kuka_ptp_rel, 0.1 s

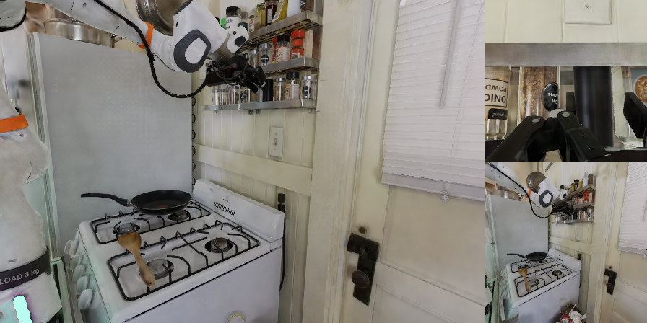R joints -22 -13 21 -121 17 167 -15, 679 -8 571, 85 1 -52, -1 100 0, 45. Camera 76 -645 464, 63 75 -17, 77 -64 3

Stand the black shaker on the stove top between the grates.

PTP_REL {A1 -0.43, A2 1.00, A3 0.43, A4 0.88, A5 -1.17, A6 0.02, A7 0.76}
GRIP(44.8)
